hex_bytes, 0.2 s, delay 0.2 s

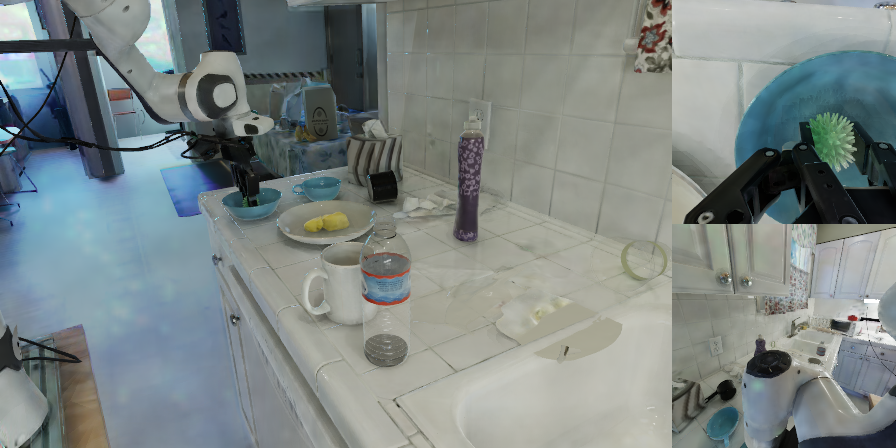R -228 371 1054, 7 100 4, -49 0 87, 32. Camera 405, -2 38 92, 100 6 0

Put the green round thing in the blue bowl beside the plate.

8038058008008008006E7
